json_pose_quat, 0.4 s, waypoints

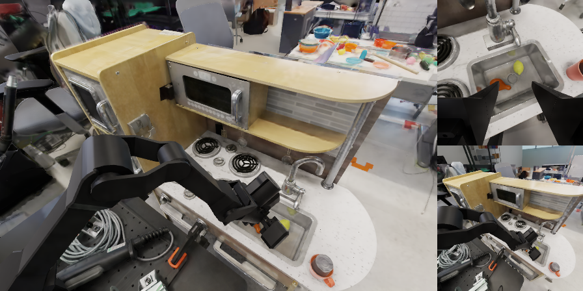R 464 -211 77, 54 -17 -82, -32 -95 -1, 57. Camera 163 -318 662, 54 49 -69, 63 -78 -6
{"arm": {"position": [0.464, -0.211, 0.077], "rotation": [0.042, 0.942, -0.159, 0.293], "gripper": 0.057}}

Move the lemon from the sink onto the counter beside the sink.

{"arm": {"position": [0.476, -0.233, 0.036], "rotation": [0.047, 0.939, -0.169, 0.294], "gripper": 0.058}}
